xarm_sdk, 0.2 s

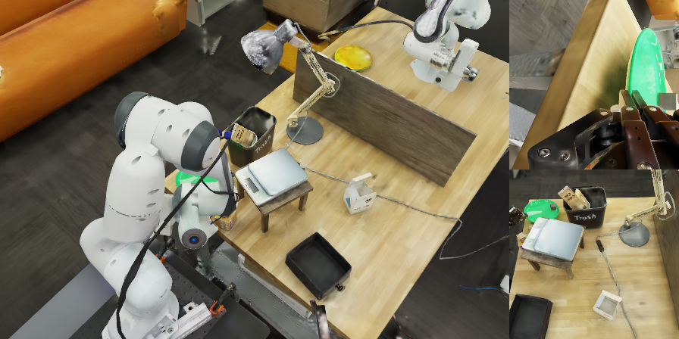R 365 197 51, 52 62 -58, 55 27 79, 3. Camera -133 -480 1295, 47 37 -80, 62 -78 0
arm.set_servo_cartesian([365.1, 197.2, 51.3, 126.6, -11.5, 131.4])
arm.set_gripper_position(32)

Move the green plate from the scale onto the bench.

arm.set_servo_cartesian([383.5, 207.5, 30.7, 124.5, -11.9, 131.3])
arm.set_gripper_position(0)
